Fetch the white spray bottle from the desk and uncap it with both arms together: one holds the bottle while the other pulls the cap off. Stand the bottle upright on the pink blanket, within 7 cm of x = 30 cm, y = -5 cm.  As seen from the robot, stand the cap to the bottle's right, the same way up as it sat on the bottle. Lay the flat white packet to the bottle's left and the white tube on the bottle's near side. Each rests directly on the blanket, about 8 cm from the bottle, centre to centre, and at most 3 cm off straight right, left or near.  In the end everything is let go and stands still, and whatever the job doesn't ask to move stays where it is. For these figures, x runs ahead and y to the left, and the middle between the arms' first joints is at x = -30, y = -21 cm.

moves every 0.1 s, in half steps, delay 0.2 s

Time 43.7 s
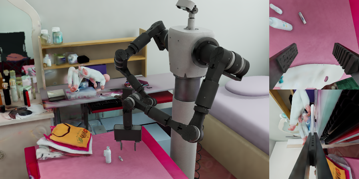C520 R466695745408506539505600497000e477635750 L491721618501599517600500492070e565670570

R522526398498450500500
R520530398498450500500 L488494526498510502500
R518536400500452502500 L475486550493520503500
R517544405500454502500 L461478575491530502500
R516548409500456502500 L453476592491536504500
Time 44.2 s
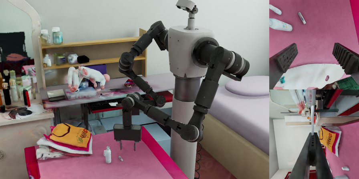C520 R470701714401505489505600499000e483639745 L489720622502599514599500485070e561669575

R516546409499456504500e509534516 L447478599492534507500e435492600
R516546409499456504500e506534520 L447482599491532504500e442494614
R513550413499458504500 L453488611493530503500
R513548411499458504500 L450488608493530503500
R512544417499460504500e501528525 L452492596493526503500
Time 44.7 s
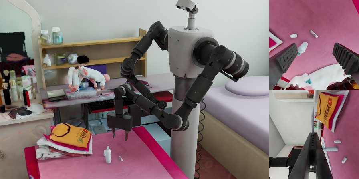C520 R474714688414502448502600500000e485647748 L476716646502600504589500455070e545664596

R511538421499462506500e496534536 L456494587495522505500e466476597
R501532457500478502500 L473496559495516503500e485490577
R501516478500490502500 L488498544500508500500
R501506488e496514518 L494500519
Re494510519 L497498503
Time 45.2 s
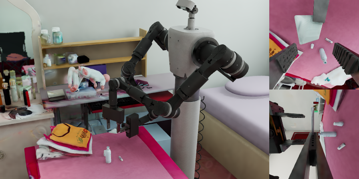C520 R476723671432499426499600500000e486651752 L467715665500600500580500439070e536658614

R494502507
hold
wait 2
L504522509500498500500
L511544517498494500500
L512542513
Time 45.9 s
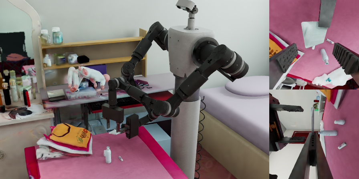C520 R477722670433499426499600499000e486653753 L467716665500600500580500440070e536657615

L505534507
L502518500500500498475e513514517
L502504500500500498475e511514515
L502500509502498500491
L502500502502500500495
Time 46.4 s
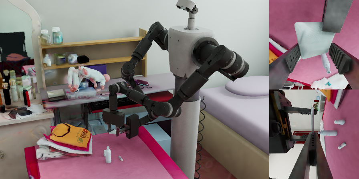C520 R477723670433499426499600499000e486653753 L468724666500600499581499441051e538660619

L502500502500500500495
L502500500500498500495
L502500502500500500505
L500500500
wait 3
R500500500500500500530
R500500500500500500530
R515498518500500500516e490518535
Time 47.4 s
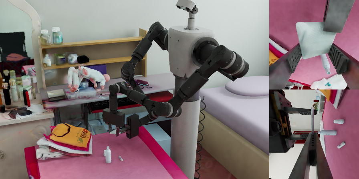C520 R477723670433499426499600499014e486654755 L468724667500600499581499442051e539661619

R529498535e486528552
R522488558 L510498472500498500500
R519466564 L519498443
R518472549e471500547 L527500416500496500500
R508478530e477504548 L533498399500494500500e544540430
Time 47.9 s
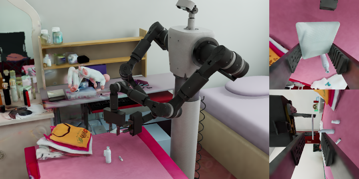C520 R483719680432499426500600500030e483656762 L470723663500600499581500442051e541663615

R497492522 L534502391500494500500e548538431
R499498506 L534506393502494500500
L522516390500494500500
Re498508520 L514526390498494500500
Re497510524 L495544401498492500500
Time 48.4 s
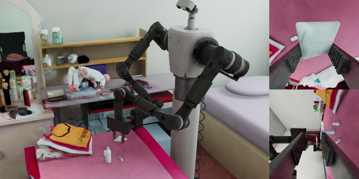C520 R484716684433499426499600500030e479656768 L477723636499600500584501446050e551670598

R495502505 L479562409500492498500
L468574432
L457578452498496500500
L467574474
L477568493
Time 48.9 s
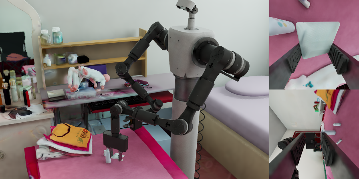C520 R483715684433499426499600500030e479657770 L472738616500600500586500449050e554671589

Re499508516 L488550499
Re498508518 L494530501
L496514501500500500517
L498502500500500500517
L498498500500500500506
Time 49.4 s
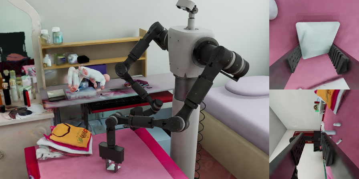C520 R483715684433499426499600500030e479658772 L468752614501600499587499450062e551669593

hold
hold
hold
L500478500
L500454500
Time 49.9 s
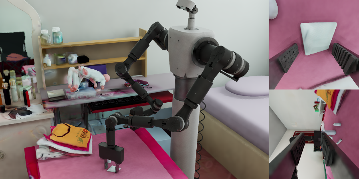C520 R483715684433499426499600500030e479658772 L468752614500600500587500450067e550669592

L506436499504494499500
L516426500509486496500
L525426497515480495500
L531430499517476496500
L531438497515478495500
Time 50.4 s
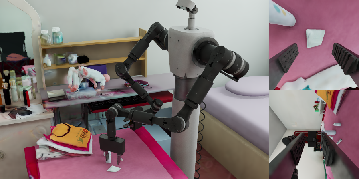C520 R483715684433499426499600500030e479658772 L471735616503600507591500458067e552669589

L529444498515480495500
L519460498511484496500
L513476499509490498500
L506490499
hold
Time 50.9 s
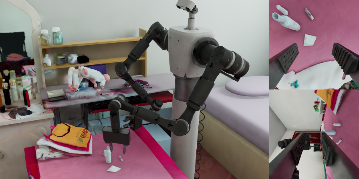C520 R483715684433499426499600500030e479658772 L478722616505598520597500474067e556670586

hold
hold
hold
hold
hold
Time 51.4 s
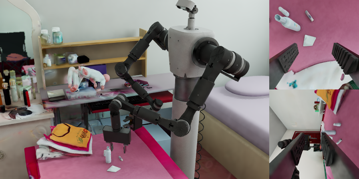C520 R483715684433499426499600500030e479658772 L478722615505598520597500474067e556671585

hold
hold
hold
hold
hold
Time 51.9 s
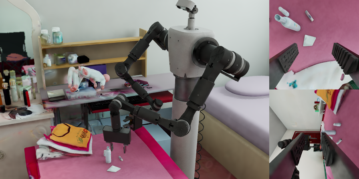C520 R483715684433499426499600500030e479658772 L478722615505598520597500475067e556671585

hold
hold
hold
hold
hold
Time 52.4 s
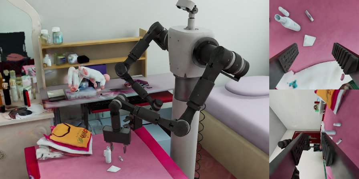C520 R483715684433499426499600500030e479658772 L478722615505598520597500475067e556671585

done
